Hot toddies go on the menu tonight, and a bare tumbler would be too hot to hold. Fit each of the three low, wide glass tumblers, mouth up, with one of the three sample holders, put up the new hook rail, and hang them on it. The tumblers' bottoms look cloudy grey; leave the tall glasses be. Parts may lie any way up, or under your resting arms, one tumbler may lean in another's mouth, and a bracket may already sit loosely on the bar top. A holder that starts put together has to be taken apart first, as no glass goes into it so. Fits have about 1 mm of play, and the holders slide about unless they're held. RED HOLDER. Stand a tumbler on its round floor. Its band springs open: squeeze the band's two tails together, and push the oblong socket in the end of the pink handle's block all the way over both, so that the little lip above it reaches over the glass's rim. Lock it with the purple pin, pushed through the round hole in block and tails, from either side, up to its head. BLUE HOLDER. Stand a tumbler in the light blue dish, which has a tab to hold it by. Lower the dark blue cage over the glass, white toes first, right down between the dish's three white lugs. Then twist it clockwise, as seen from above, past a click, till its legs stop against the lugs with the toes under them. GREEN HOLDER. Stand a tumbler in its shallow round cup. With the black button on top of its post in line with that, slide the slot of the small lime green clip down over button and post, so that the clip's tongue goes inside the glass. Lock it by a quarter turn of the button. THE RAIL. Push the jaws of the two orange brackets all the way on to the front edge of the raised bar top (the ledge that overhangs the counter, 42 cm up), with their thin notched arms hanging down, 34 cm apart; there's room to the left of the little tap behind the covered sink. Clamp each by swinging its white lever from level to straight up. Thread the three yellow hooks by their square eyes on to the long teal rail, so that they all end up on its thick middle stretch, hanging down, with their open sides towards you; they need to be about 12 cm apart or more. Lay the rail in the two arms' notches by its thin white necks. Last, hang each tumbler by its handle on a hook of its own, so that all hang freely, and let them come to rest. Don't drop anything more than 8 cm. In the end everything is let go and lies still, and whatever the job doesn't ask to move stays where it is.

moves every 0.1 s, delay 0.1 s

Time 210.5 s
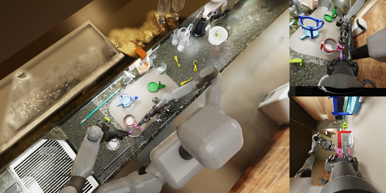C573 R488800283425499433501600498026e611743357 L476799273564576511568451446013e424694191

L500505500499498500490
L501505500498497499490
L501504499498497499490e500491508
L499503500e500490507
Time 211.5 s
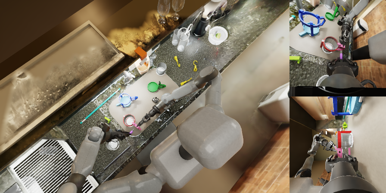C573 R488800283425499433501600498026e611743357 L477801273564576512569449449014e423692194

L499501503
L502501503e500493509
L503500505e500491512
L502500504
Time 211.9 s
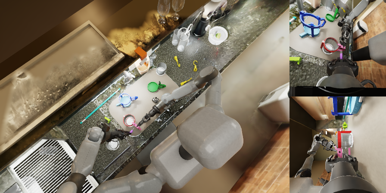C573 R488800283425499433501600498026e611743357 L477802274564575513570449449014e423691195

L503500504
L504500505
L504500505
L504500505e500492512
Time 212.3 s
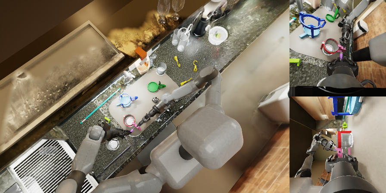C573 R488800283425499433501600498026e611743357 L479802276564576513570449449014e423689199

L504500505e501491512
L502500504
L502500503
L503500504
